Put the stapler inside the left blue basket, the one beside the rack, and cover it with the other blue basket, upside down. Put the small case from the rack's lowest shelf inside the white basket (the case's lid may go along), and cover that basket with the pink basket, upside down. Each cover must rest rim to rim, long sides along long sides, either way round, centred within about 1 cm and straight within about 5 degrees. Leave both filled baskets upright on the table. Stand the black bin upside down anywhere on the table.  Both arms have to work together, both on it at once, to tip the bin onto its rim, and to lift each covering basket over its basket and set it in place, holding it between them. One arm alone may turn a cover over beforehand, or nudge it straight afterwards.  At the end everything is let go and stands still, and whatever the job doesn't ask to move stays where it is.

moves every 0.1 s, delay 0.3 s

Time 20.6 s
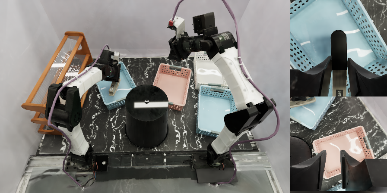C555 R529628395437554556560488579027 L457686409510575565599499486025

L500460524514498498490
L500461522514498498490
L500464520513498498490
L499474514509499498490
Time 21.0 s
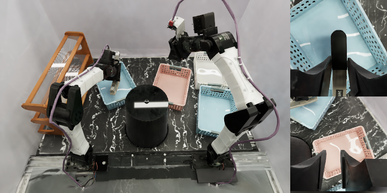C555 R529628395437554556560488579027 L457686411508574567599500489025

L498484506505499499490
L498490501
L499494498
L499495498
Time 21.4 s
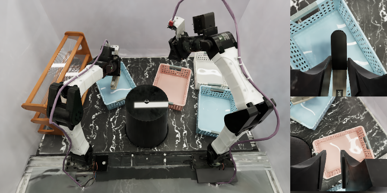C555 R529628395437554556560488579027 L458679417508567574600499490025

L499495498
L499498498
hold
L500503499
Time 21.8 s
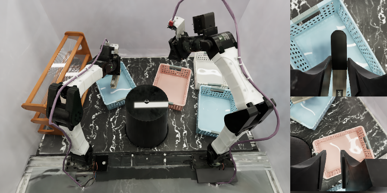C555 R529628395437554556560488579027 L458677417508565575600499490025

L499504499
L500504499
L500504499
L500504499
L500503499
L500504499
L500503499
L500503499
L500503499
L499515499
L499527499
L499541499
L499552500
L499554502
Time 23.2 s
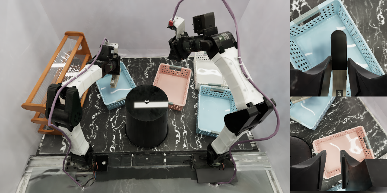C555 R529628395437554556560488579027 L458676417508565576600499490025

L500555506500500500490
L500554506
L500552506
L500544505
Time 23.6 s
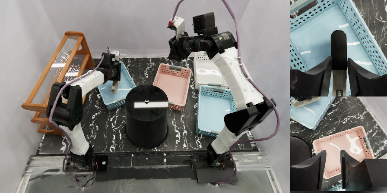C555 R529628395437554556560488579027 L457689415507567574600500490025

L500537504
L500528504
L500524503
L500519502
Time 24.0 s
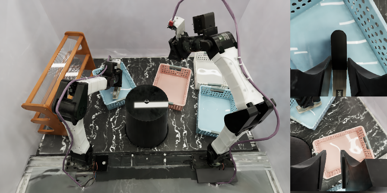C555 R529628395437554556560488579027 L457703416507568573600500490025

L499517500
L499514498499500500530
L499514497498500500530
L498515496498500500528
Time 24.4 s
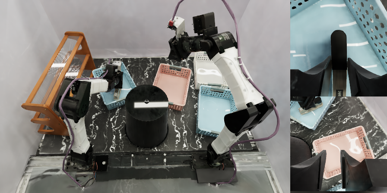C555 R529628395437554556560488579027 L457706417507566575600500490025

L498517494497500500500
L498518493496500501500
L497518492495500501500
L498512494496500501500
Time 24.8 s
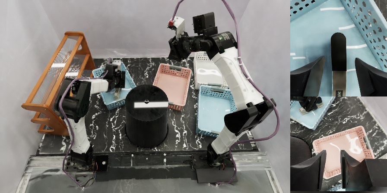C555 R529628395437554556560488579027 L458705419508563577600499490054

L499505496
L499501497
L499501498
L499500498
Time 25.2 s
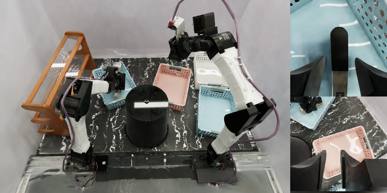C555 R529628395437554556560488579027 L457709417507566575600500490054

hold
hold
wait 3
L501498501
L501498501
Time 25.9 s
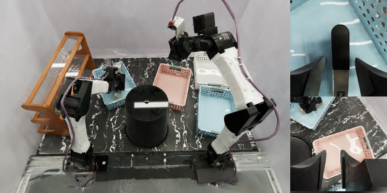C555 R529628395437554556560488579027 L457710417507567574600500491054

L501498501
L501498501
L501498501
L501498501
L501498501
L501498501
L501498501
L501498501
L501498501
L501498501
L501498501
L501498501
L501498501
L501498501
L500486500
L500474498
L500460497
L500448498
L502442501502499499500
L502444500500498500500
